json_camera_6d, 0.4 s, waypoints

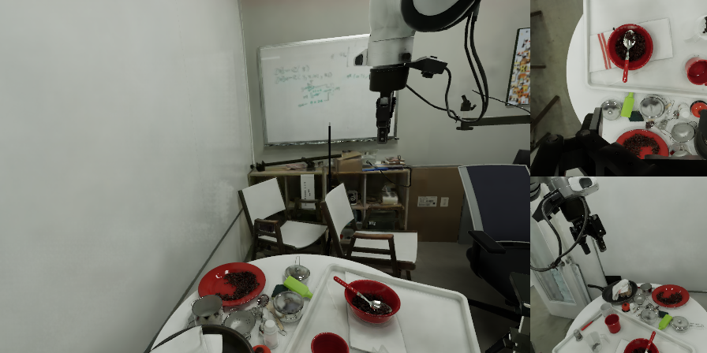R 288 -92 626, 11 91 39, -45 39 -80, 84. Camera 661, -7 -96 -25
{"arm": {"position": [0.288, -0.092, 0.626], "rotation": [0.886, 0.091, -0.455, -0.452, 0.394, -0.801], "gripper": 0.084}}

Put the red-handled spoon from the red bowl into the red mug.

{"arm": {"position": [0.215, 0.025, 0.759], "rotation": [0.852, -0.078, -0.517, -0.468, 0.330, -0.820], "gripper": 0.084}}
